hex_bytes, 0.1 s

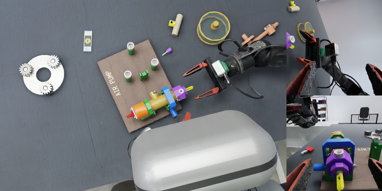R 151 932 195, -90 -1 -43, -43 3 90, 67. L 108 827 87, 35 4 94, 18 -98 -2, 61. Camera 1037, 0 98 17, 100 0 0

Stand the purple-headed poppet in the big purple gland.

80C8007F9800800800428800800800800800800530
